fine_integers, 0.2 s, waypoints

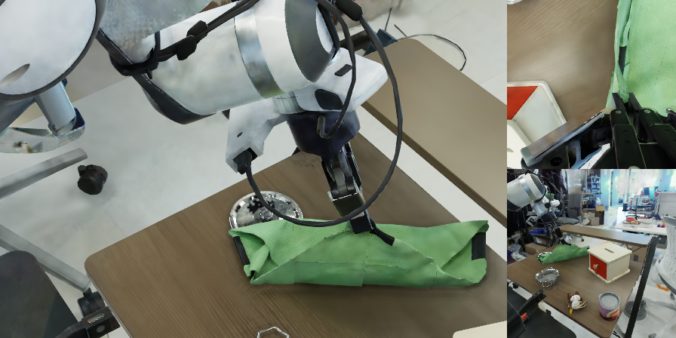R 657 88 110, 15 -41 -90, 52 80 -29, 9. Camera 204 -396 854, 38 59 -71, 84 -54 0
65691,8842,11015,7342,27360,-5410,896

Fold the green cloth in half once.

66940,9684,11805,7262,27523,-5806,1
